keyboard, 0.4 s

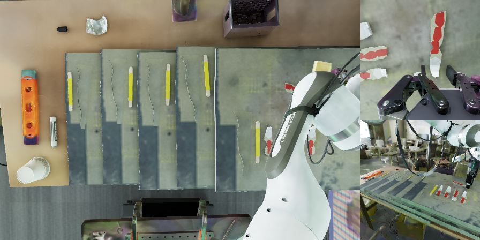R 415 925 14, 0 100 -1, 24 0 97, 46. Camera 1046, 1 100 -6, 100 -1 0

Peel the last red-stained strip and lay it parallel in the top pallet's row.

-
